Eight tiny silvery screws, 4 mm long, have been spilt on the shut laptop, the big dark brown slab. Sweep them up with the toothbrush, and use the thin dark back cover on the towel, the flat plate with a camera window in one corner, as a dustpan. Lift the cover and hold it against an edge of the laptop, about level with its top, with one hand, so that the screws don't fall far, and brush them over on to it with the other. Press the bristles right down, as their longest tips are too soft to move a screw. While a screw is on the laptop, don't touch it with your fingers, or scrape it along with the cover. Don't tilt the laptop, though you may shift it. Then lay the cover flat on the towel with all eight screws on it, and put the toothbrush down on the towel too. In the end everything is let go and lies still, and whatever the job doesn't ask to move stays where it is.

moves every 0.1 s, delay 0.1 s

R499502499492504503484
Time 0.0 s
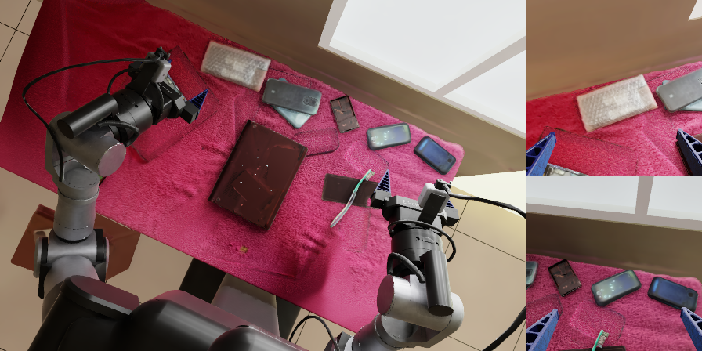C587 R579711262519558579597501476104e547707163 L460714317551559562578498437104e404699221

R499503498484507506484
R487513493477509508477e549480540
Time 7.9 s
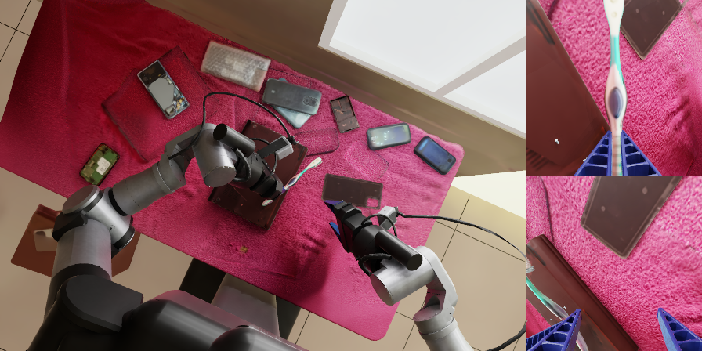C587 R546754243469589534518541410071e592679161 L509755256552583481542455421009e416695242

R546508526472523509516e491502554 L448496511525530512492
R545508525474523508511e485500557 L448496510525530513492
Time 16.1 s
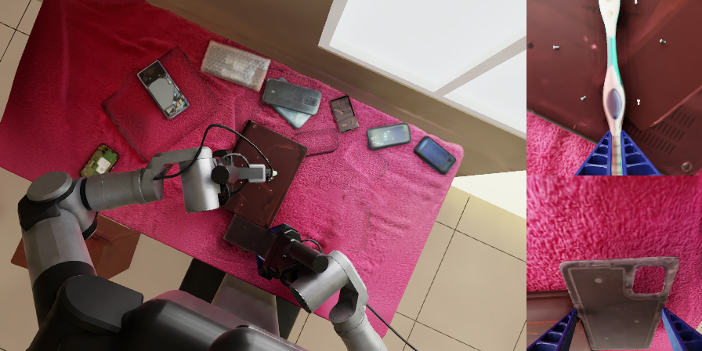C587 R500763220466593512455495411072e561703154 L479762263518598506497506400009e406687246

L501499490500514502492
L501499490500514502492
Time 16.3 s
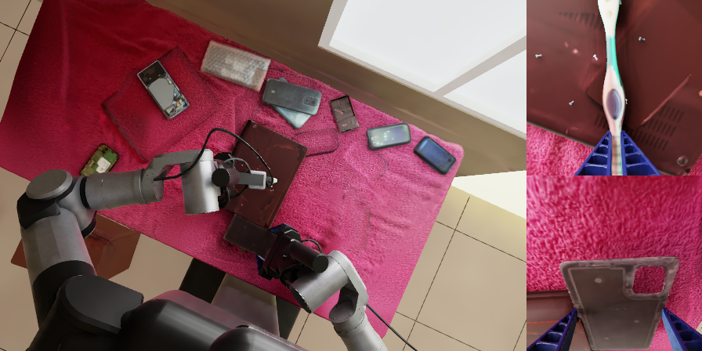C587 R500763220466593512455495411072e561703154 L479762261518598504487507401009e406687247

L500500490500514501492
L498500490501514501492
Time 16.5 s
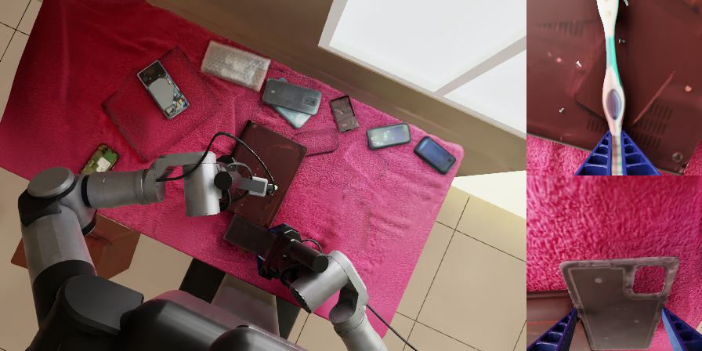C587 R500763220466593512455495411072e561703154 L479762260517598503477507403009e406686247

L498500490501513501492
L498499490500513501492
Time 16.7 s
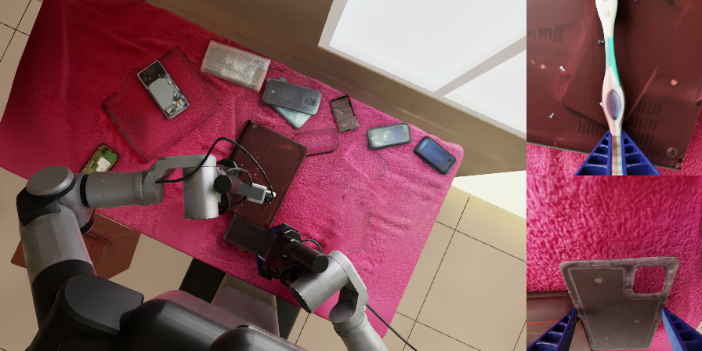C587 R500763220466593512455495411072e561703154 L479762257517599502468507406009e406685248

L498499491500514501492
L498500491501514501492
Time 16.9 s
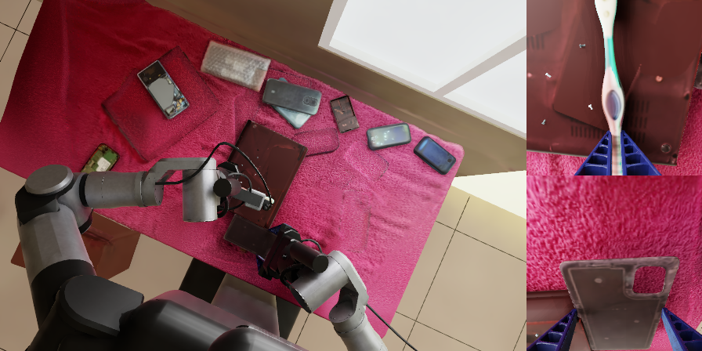C587 R500763220466593512455495411072e561703154 L478762256516599500458507409009e406685249

L497500490501513501492
L496499490501512501491
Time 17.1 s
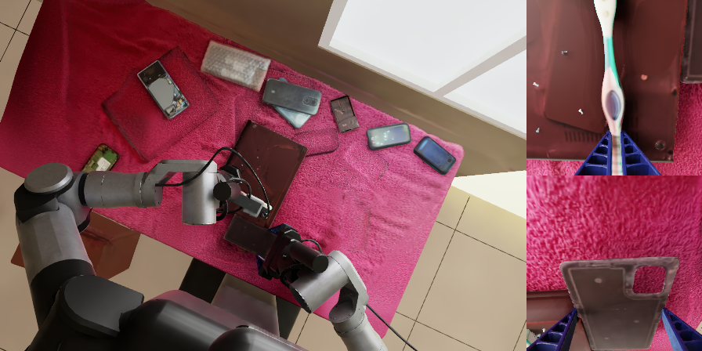C587 R500763220466593512455495411072e561703154 L478762254515599500450508414009e405684249

L495499490501512501491
L494500490501512501492
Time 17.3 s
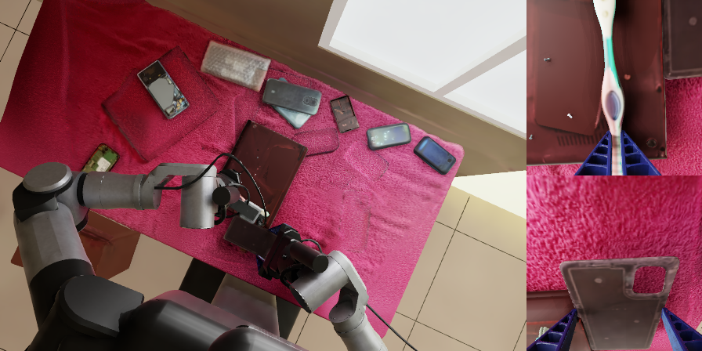C587 R500763220466593512455495411072e561703154 L477762252515599499442508419009e405683249

L494500490501511501492
L493500491501511501491
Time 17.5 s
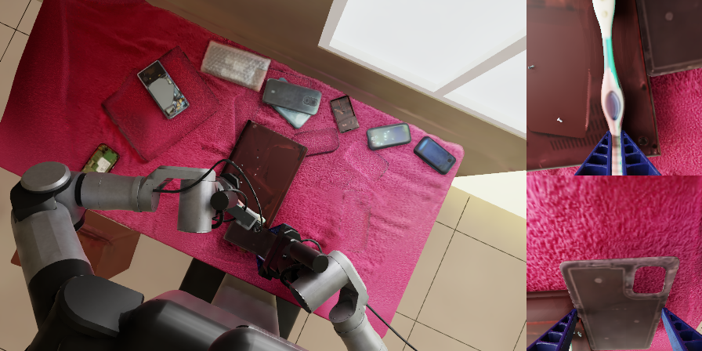C587 R500763220466593512455495411072e561703154 L476762250514599499436508424009e404682249

L492501491500511501491
L495495494500507500491
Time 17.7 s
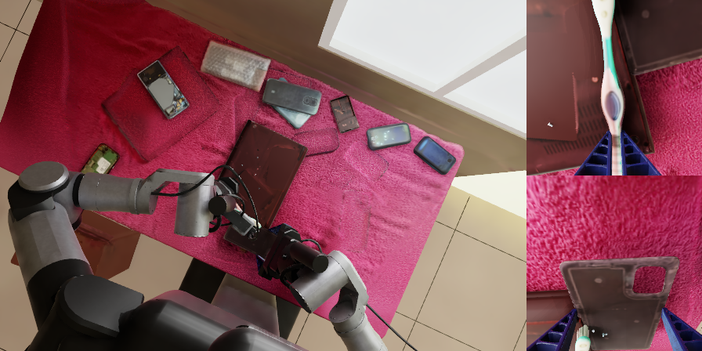C587 R500763220466593512455495411072e561703154 L474762249513599498430508429009e403681250

L498489496500504500491e497498499
L498491502500495500491
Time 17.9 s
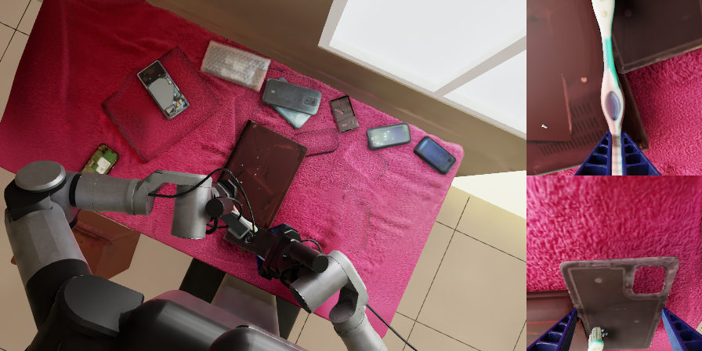C587 R500763220466593512455495411072e561703154 L473760248513599498428508431009e402681249

L498496507500486500491
L496498515500475501491
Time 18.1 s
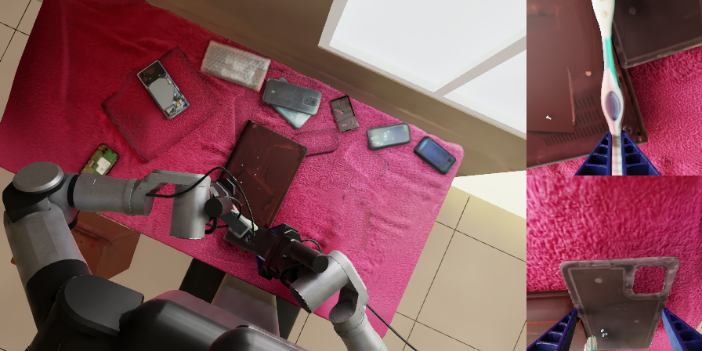C587 R500763220466593512455495411072e561703154 L473759249513599499436508424009e402682249

L495497521500466501491
L494498527500464500491
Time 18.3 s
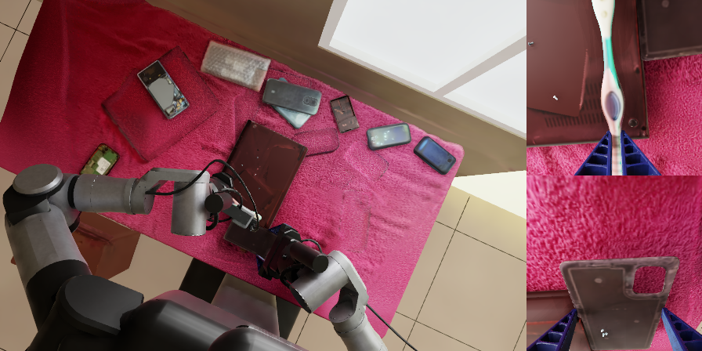C587 R500763220466593512455495411072e561703154 L472758254512599503457508410009e402683248

L493499531500465500491
L493502539500469501491
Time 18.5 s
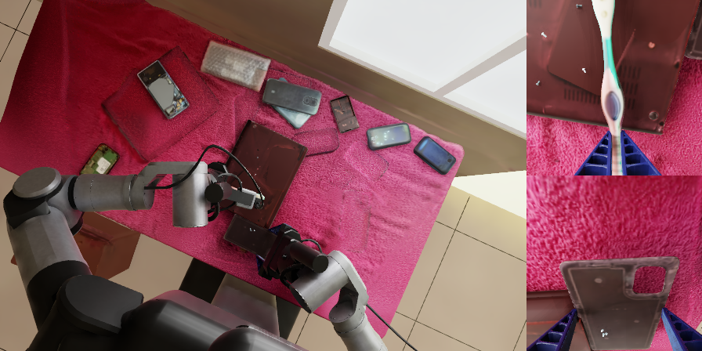C587 R500763220466593512455495411072e561703154 L471758261511599506482508402009e402684247

L494505544500473501492
L495504536500482501492
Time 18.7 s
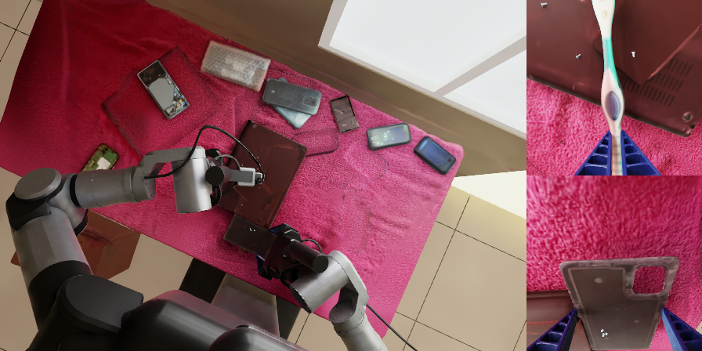C587 R500763220466593512455495411072e561703154 L470759270509599508503508400009e404684247

L497502524500489500491
L500501511500495500491
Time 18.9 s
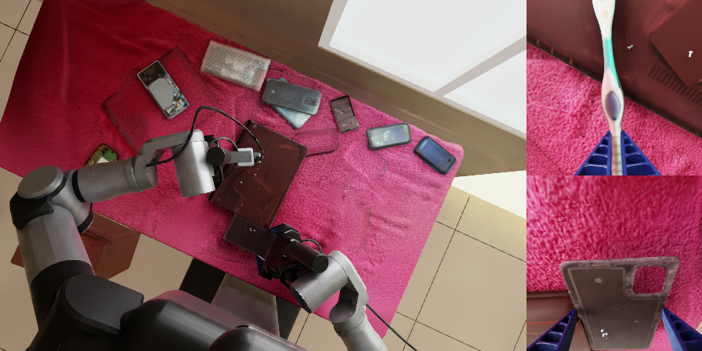C587 R500763220466593512455495411072e561703154 L469760275508599509511508401009e405684248

L500500503
hold
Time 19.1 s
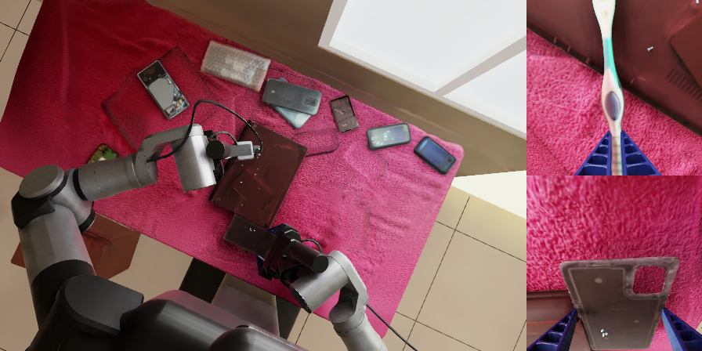C587 R500763220466593512455495411072e561703154 L469760276508599509512508401009e406684249

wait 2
L500503498
L500506498499501500492
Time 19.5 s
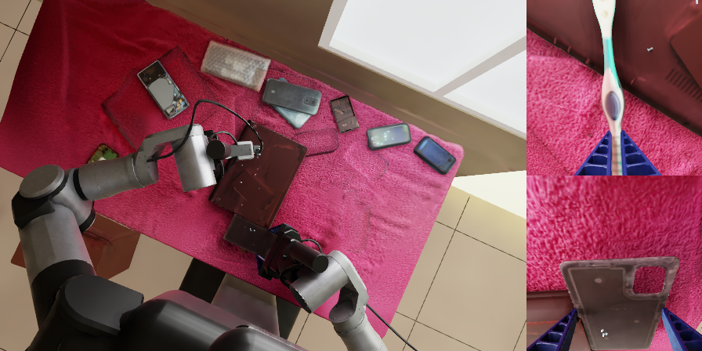C587 R500763220466593512455495411072e561703154 L469760276508599509512508401009e406685248

L500507499
L500506499499500502492
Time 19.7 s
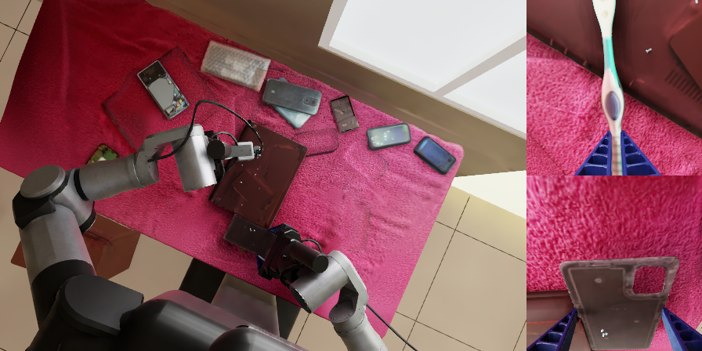C587 R500763220466593512455495411072e561703154 L469761276508599508511507401009e406685248

L501503492499503503492
L503501487500506502492
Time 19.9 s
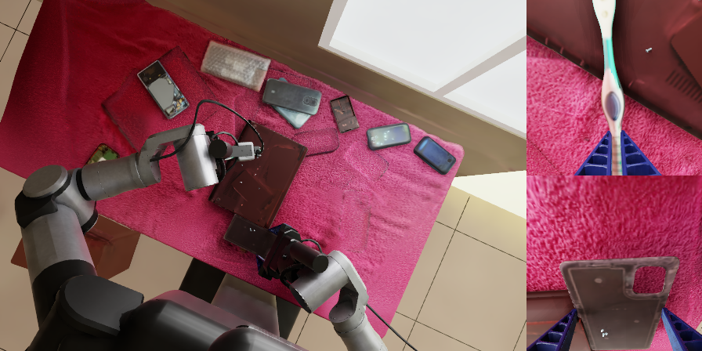C587 R500763220466593512455495411072e561703154 L469762275506600508510507401009e407685249

L504500483500507501491
L503500483499507501491
